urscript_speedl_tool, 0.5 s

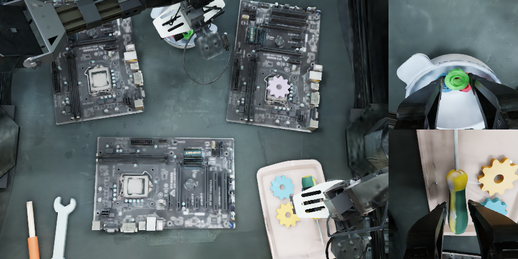R 282 832 11, -2 100 -1, -98 -2 -17, 26. L 7 830 389, -1 100 0, -87 -1 -50, 31. Camera 865, 3 98 19, 100 -3 0

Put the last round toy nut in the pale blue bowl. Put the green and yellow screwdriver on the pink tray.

speedl(in_tool([0.002, 0.001, 0.000, 0.00, 0.00, -0.01]), a=5) # right
rq_move(255) # right
speedl(in_tool([-0.001, 0.000, 0.000, 0.00, 0.00, 0.00]), a=5) # left
rq_move(255) # left
